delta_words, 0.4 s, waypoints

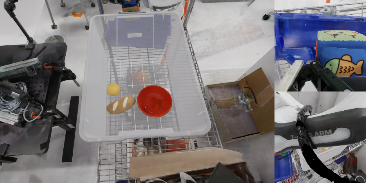R -31 483 711, 21 98 4, 98 -21 -4, 70. Camera 708, 0 89 45, 100 0 0

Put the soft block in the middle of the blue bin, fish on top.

R left 4 down 129 away 2 tipnear 4 ccw 1 close 40
